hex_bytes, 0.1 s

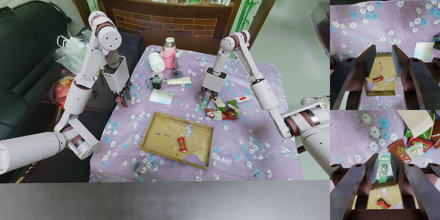R 212 634 466, 0 100 -1, 86 0 -50, 22. L -149 518 379, 1 100 1, 28 -1 96, 30. Base. Head 0 57. Camera 716, 1 84 55, 100 -1 0

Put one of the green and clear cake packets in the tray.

7077E37747F17F2759C638008008008008008009C5800800800800800
